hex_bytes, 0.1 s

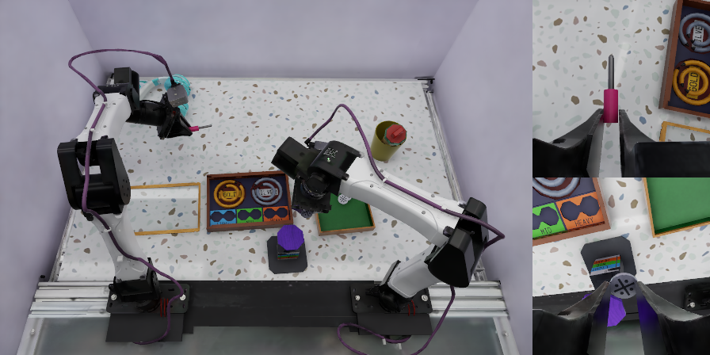R 110 792 351, 3 95 32, 99 1 -13, 29. L -203 819 599, 83 51 23, 28 -2 -96, 14. Camera 964, 1 88 48, 100 -1 0

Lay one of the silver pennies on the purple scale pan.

7A47CF7DE80F7FA7FFFEB800800800800800800FFF
